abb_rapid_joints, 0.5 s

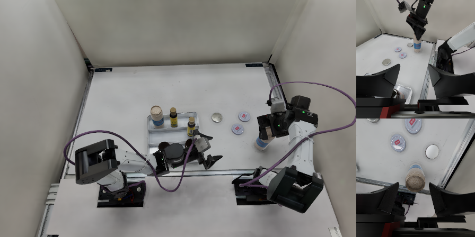R joints -24 62 55 -62 -15 -34, 197 -364 145, 42 10 -90, 21 -98 -1, 86. L joints -75 85 30 54 -5 0, 126 -107 182, 35 -94 -1, -94 -35 0, 85. Camera -189 35 950, 51 1 -86, -2 -100 -2
T_ROB_R: MoveAbsJ [-24.1,61.6,54.7,-62.0,-15.4,-33.6], vmax, fine, tool0;
T_ROB_R: g_MoveTo 85.6;
T_ROB_L: MoveAbsJ [-75.5,84.5,30.1,54.5,-5.4,0.0], vmax, fine, tool0;
T_ROB_L: g_MoveTo 85.3;

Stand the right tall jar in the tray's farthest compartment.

T_ROB_R: MoveAbsJ [-22.8,63.0,51.4,-57.3,-13.8,-32.3], vmax, fine, tool0;
T_ROB_R: g_MoveTo 86.1;
T_ROB_L: g_MoveTo 86.1;
